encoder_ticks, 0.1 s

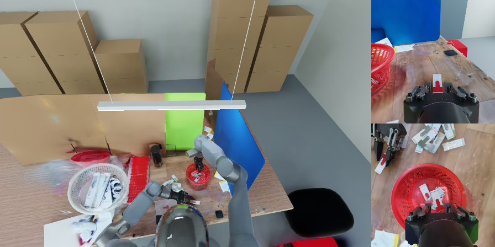R joints 31 88 -107 37 44 5 -68, 608 -76 57, -11 2 -99, 88 47 -9, 31. L joints 39 -62 9 -78 -8 1 65, 399 -47 8, -7 -88 -48, -100 9 -1, 32. Camera -73 -11 1296, 68 3 -73, 4 -100 0
2404,3053,834,2470,2545,2101,1272,31,2488,1344,2152,1159,1954,2063,2792,32

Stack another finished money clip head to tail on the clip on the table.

2368,3053,884,2411,2476,2217,1241,31,2488,1344,2152,1159,1954,2063,2792,34
